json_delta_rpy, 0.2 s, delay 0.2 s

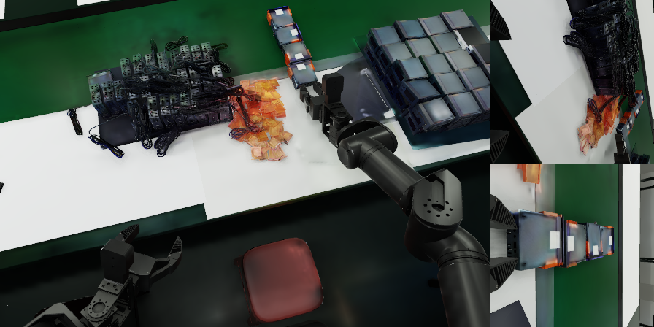R 784 -296 19, 89 0 -45, 0 -100 0, 32. L 426 205 122, 71 -43 -56, -51 -86 0, 94. Camera 235 50 885, 37 -9 -92, -24 -97 0

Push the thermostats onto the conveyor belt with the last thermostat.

{"right": {"position": {"x": -1.4, "y": 2.0, "z": 4.6}, "rotation": {"roll": 0.1, "pitch": 0.0, "yaw": 0.2}, "grip": 0.76}}
